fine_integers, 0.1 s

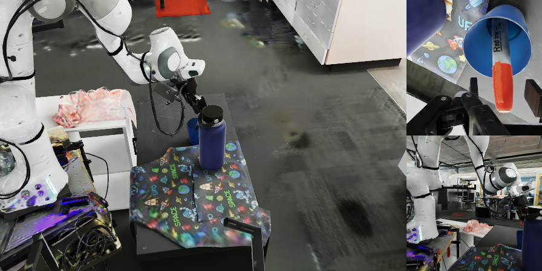R 571 -41 114, 29 -23 -93, 0 97 -24, 52. Camera 32 -977 952, 38 65 -66, 86 -51 -1
57119,-4066,11396,-535,28316,-3483,5187

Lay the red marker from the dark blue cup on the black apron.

57390,-3846,11175,-449,28319,-3507,5186
